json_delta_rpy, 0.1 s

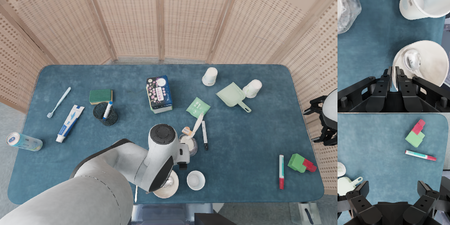R 416 -494 277, 0 0 -100, -100 -4 0, 85. L 286 -6 61, -20 0 -98, -98 -5 20, 7. Camera 230 -18 856, 36 0 -93, 2 -100 1

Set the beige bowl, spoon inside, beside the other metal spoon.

{"left": {"position": {"x": -0.4, "y": -0.1, "z": 0.3}, "grip": 0.35}}
